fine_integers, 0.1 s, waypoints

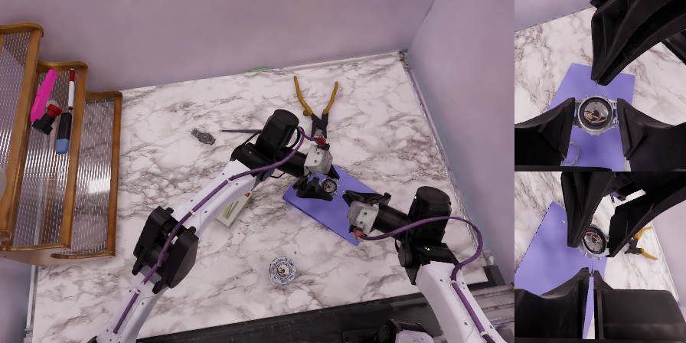R 325 -242 121, 61 72 -33, 71 -31 63, 5. L 351 -206 121, -39 -89 -21, -92 40 0, 50. Camera 74 -24 891, 39 -1 -92, -6 -100 -1
32496,-24154,12072,-17381,-17987,-17679,537,35104,-20641,12062,10166,-15612,8212,4957

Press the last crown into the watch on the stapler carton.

32559,-24175,12220,-17576,-17812,-17721,0,35068,-20710,12039,10142,-15568,8184,782
